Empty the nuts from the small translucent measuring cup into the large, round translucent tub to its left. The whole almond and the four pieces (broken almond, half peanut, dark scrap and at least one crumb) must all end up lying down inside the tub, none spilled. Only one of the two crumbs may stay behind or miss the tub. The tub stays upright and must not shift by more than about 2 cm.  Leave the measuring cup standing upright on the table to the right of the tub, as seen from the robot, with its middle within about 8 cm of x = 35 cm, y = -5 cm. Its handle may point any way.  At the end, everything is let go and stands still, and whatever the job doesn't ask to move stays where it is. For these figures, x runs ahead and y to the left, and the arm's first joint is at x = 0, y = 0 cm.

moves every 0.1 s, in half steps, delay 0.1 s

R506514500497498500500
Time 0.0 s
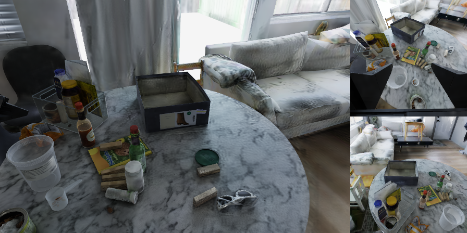C535 R414566355544565561581499442086

R518552500490492501500
R534602493481486503500
R542644484477480507500
R540670467477476510500
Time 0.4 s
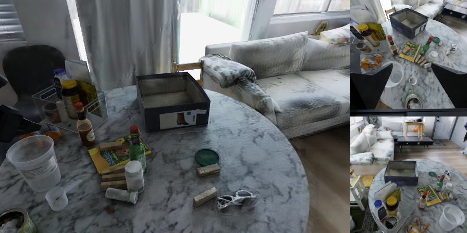C535 R418580354539571558585496447086

R528674451481474512500
R510664440487474512500
R496640439494478511500
R487606450498482510500
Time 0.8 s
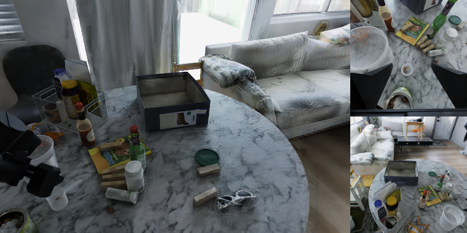C535 R422613343523580555593499463086

R488562468500488506500
R492524488
R499504499
hold
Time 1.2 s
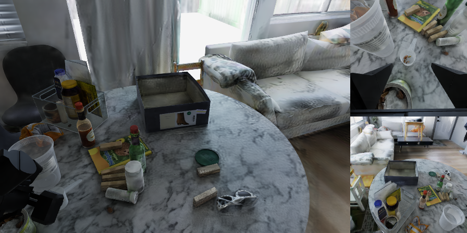C535 R420624337516581556595502470086

hold
hold
R501504510500502500482
R500510518500502500482
R499514523500500500494
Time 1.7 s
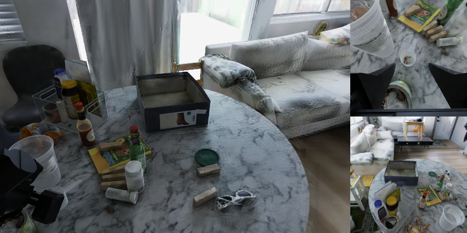C535 R420624339516581556595502469067

R500514518500500500509
R499510511
R498510510
R501512510
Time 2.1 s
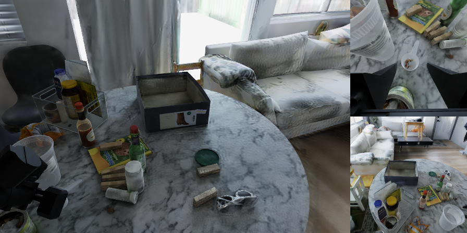C535 R420627342516581556595502470067

R501512510
R501508510
R500510508
R501510510
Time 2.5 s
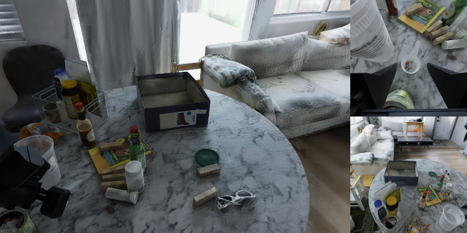C535 R420629344516581556595502469067

R501510507
R500510506
R501508504
R501508504
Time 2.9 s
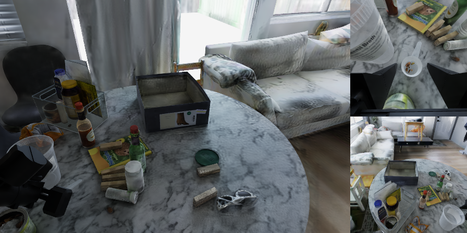C535 R420630345516581556595502469067

R501508504
R501506507
R500506506
R500506503
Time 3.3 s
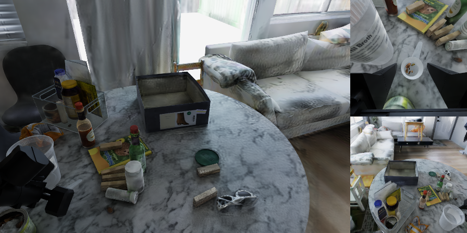C535 R421632346516581556595502469067

R500508503
R501510504
R501510504
R501510504
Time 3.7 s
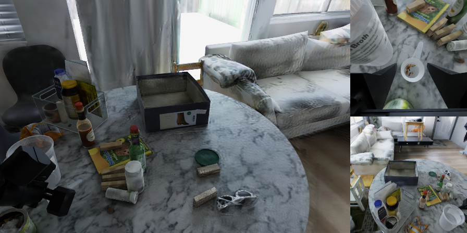C535 R421633347517581556595502469067

R500506503
hold
hold
hold
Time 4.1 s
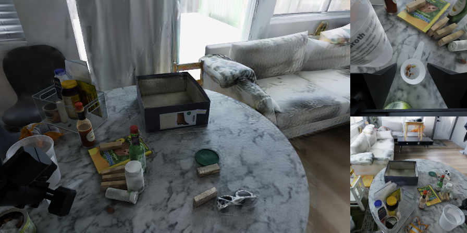C535 R421634348517581556595502469067

hold
R500502497500500500469
R501500499500500500469
R500500500500500500482
R501500501500500500495
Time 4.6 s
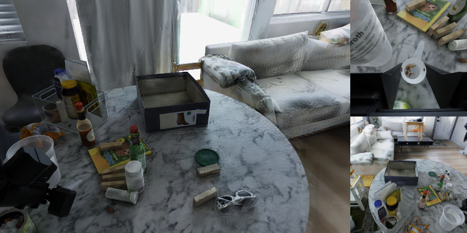C535 R421634348517581556595502469042

R500500500500500500495
R501498501501500499495
R500500500500500500505
hold
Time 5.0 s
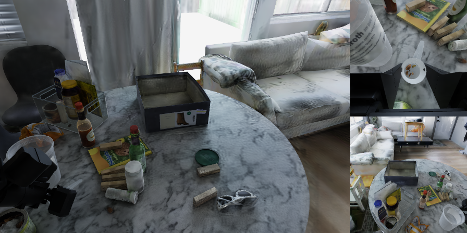C535 R421634348517581556595502469042

R500488500500498497500
R500480500
R503472500500494492500
R503472500499490490500
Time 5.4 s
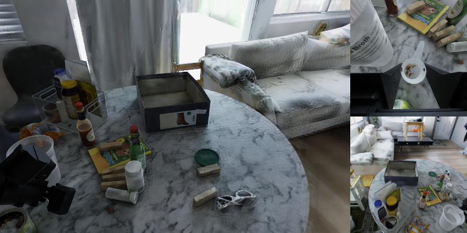C535 R421632348517581556596500470042

R503470503499486487500
R503470503499486484500
R504470502498486483500
R503470503498486483500
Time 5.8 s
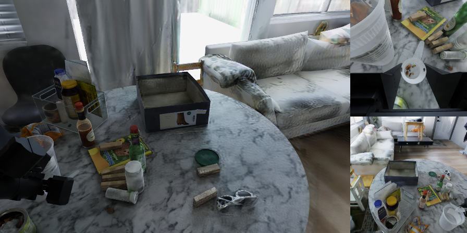C535 R422626348519580557597492479042

R503470503498486483500
R503470503500484482500
R504466504498482480500
R501470504498482480500
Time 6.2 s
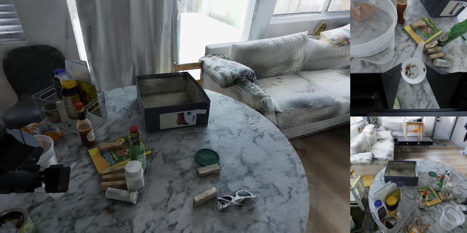C535 R422621349522578559597480490042

R500468506498482480500
R498470504497482479500
R500468506498482477500
R500470506498482477500
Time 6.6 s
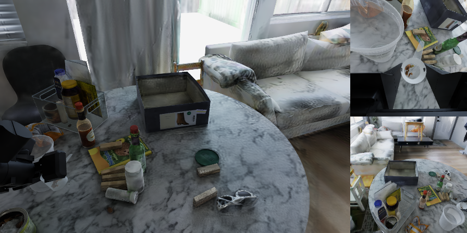C535 R422615349525576560594466503042

R498470507497482479500
R498470507497482479500
R495470510498480477500
R494472511498480477500
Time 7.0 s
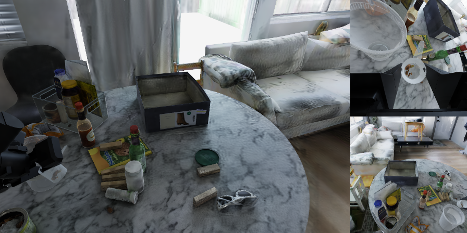C535 R422610350528573562588455514042

R497484505498490486500
R500494503
hold
hold
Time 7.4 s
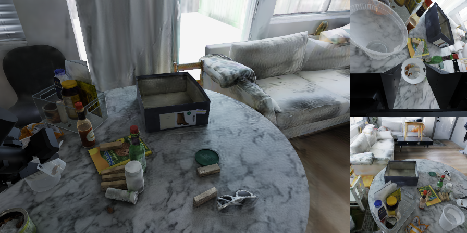C535 R421607352529571564582447522042

hold
R497490503499492493500
R497478508499486484500
R491474514498482477500
R489474515497482476500
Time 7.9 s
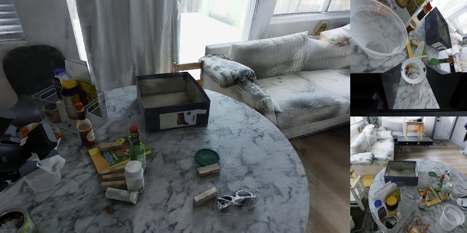C535 R421605353530570565577442527042

R488476516497482476500
R486480518497480476500
R486482520499480474500
R485486522499480474500
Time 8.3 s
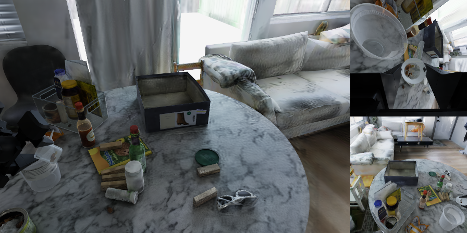C535 R418600356532566568562431538042

R483490520499482474500
R482492522499482474500
R482494522497480473500
R482496522496480474500
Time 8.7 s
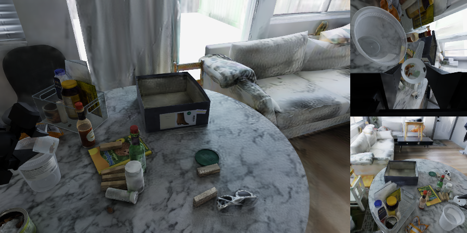C535 R415599360534561572543422546042

R480500523494480473500
R482500522494482473500
R489502515495488483500
R491502514495488483500
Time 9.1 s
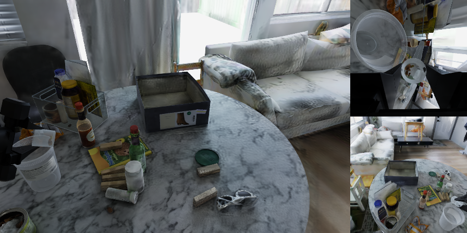C535 R412598364534557575522418553042

R489502515495486480500
R488502513494486478500
R491504511494486478500
R492502512491486475500
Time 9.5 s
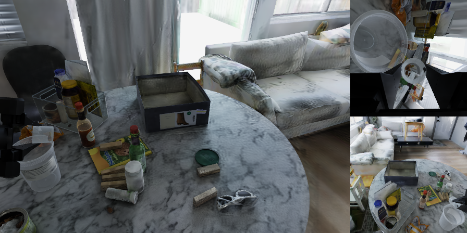C535 R410598367535555576506418557042

R492502512493488480500
R490500509494486476500
R494500508496484471500
R494500505497488479500
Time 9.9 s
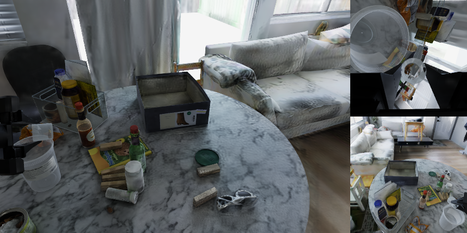C535 R409598369535552577487421560042

R496500504500488476500
R491498505502486469500
R493500504498490477500
R496498501500492476500
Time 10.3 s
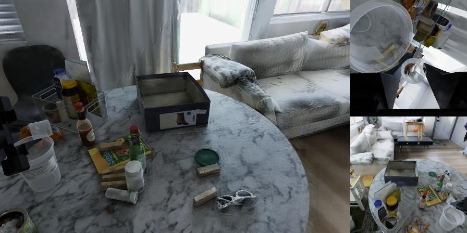C535 R408598370537546581467426558042

R496496501505490469500
R493496501506488462500
R492496500506488462500
R493496498506490465500
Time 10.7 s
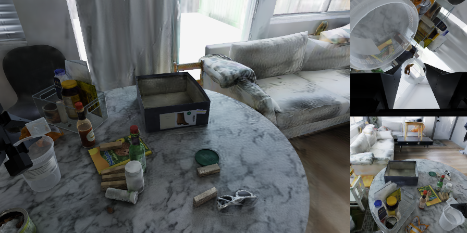C535 R407598371539536585448433553042

R493496498508492466500
R493498498508494466500
R493498498509494468500
R493498498507494469500
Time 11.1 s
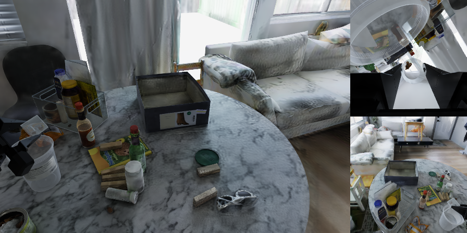C535 R406597370541523588432443547042

R495496497507496469500
R495498497509498471500
R493498498510498472500
R496498498507500483500
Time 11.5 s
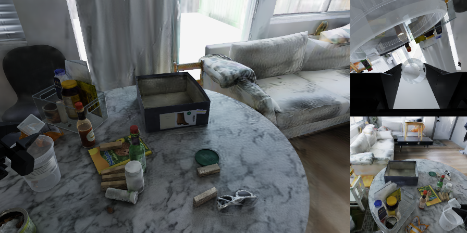C535 R405596370541508591419458541042

hold
hold
hold
R504504496501500516500
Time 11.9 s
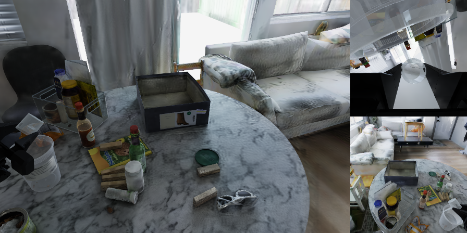C535 R405595370542503591417462540042

R510504491501502531500
R513502488503504540500
R515500487503506540500
R514500485503506540500
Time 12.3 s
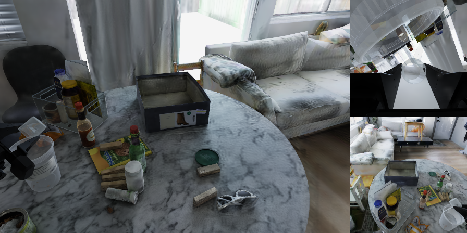C535 R407596368543511590427445542042

R516498485503508540500
R515502487503508540500
R516502485503508540500
R515502484503510540500
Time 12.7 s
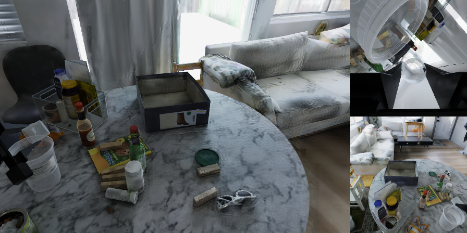C535 R410597365544521587448427544042

R515502484505512539500
R516502485504512537500
R518504484504514537500
R518504484504514537500
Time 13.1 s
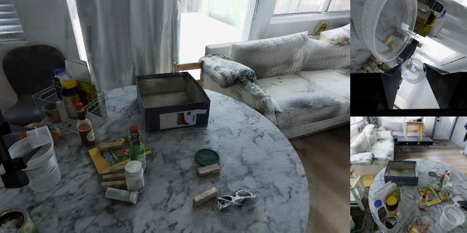C535 R412597362545531584474415545042

R518504484504514537500
R515508484502514538500
R514506485504516537500
R515508487505516536500
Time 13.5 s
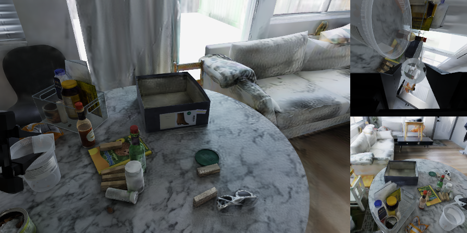C535 R415599358544541580502411545042

R515510487504516537500
R513512488504516537500
R511514488505518536500
R512518489505518536500
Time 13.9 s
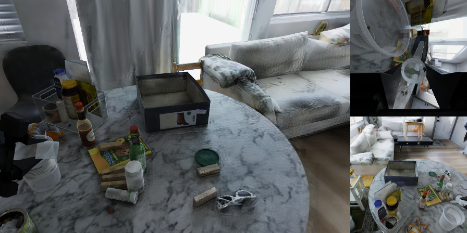C535 R418601356542550576530413540042

R509520492505518536500
R508522491504518537500
R506526492504518537500
R506526492505518536500
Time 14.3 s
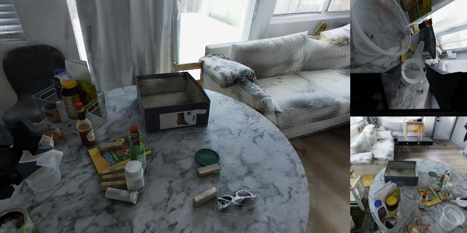C535 R419605354539558572555423532042

R505528493504520534500
R503528495504520534500
R502528496502518533500
R503528495504518531500
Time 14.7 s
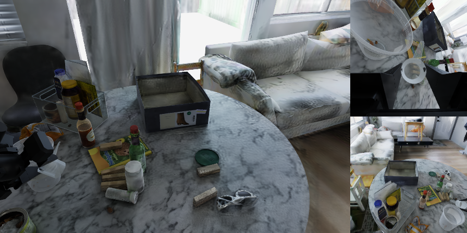C535 R420611352534565569576438521042

R502528496504518531500
R502530496502520533500
R500528494501520531500
R500528494500518530500
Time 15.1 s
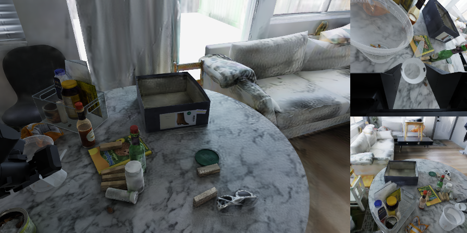C535 R420616351528570566589456508042

R499528496500518530500
R499528496500520530500
R500528494501520528500
R499516499502510517500
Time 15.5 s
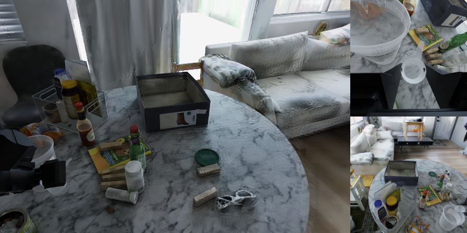C535 R419622350522575562597475495042

R499514499499508514500
R500518497498510515500
R500518497498510515500
R499516499499510514500
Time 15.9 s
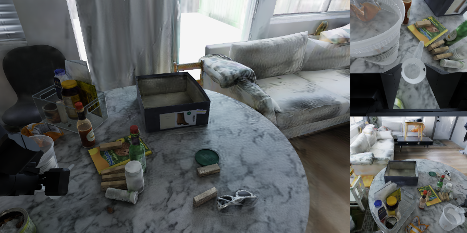C535 R419625350518578560598487488042

R499516499499508511500
R501514499499508511500
R500514497500506508500
R500510500500504506500
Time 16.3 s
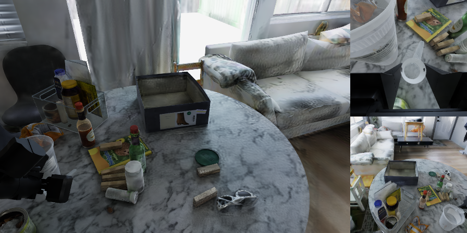C535 R419628349515580559598494482042

R499512499500504506500
R499512499500504506500
R500510500500502506500
R501508499500502506500
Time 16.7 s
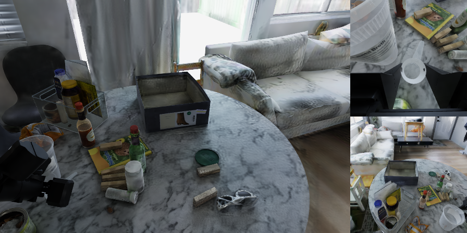C535 R419630349514580558598498480042

R500506500
R500508500499502501500
R500510500
R499510499500502503500
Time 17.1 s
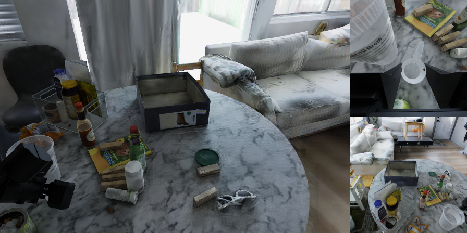C535 R419632349512581557598500479042

R500510500
R500510500
R500510500499502501500
R497508500
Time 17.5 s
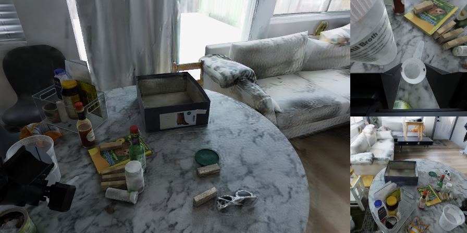C535 R419634349512581557597501478042

hold
hold
hold
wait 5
R501500499500500500520
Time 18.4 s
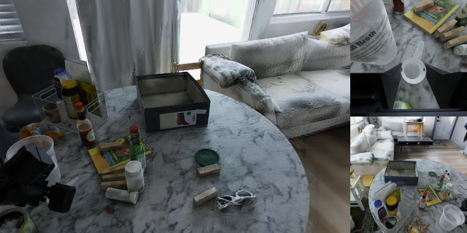C535 R419634349512581557597502477042

R501502499501500501520
R500500500501498501514
hold
hold
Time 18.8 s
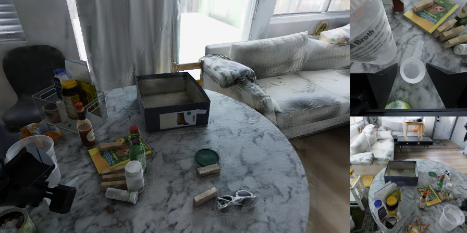C535 R419634349512581557597502477062

hold
hold
R499490499
R499480496
R498474491
